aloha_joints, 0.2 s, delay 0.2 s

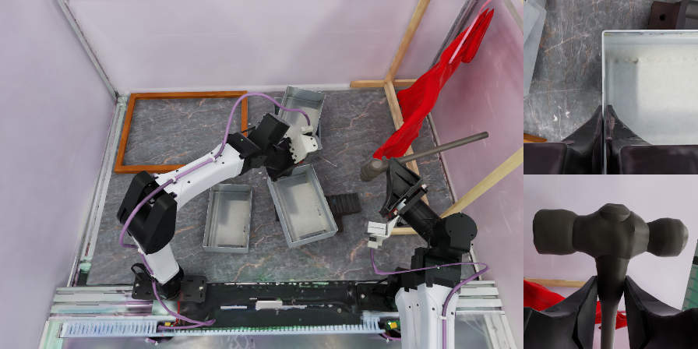R joints -11 19 21 9 -54 -96, 229 -229 328, 72 69 11, -25 12 96, 26. L joints -41 99 78 -31 17 25, 304 -11 156, 25 -62 -75, -94 -33 -4, 3. Camera -165 30 998, 48 4 -88, 5 -100 -2
[-0.722, 1.729, 1.368, -0.542, 0.298, 0.430, 0.03, -0.192, 0.324, 0.365, 0.155, -0.938, -1.678, 0.30]

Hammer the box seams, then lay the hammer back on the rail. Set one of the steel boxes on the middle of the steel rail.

[-0.690, 1.852, 1.472, -0.543, 0.501, 0.577, 0.00, -0.192, 0.322, 0.360, 0.191, -0.930, -1.683, 0.00]
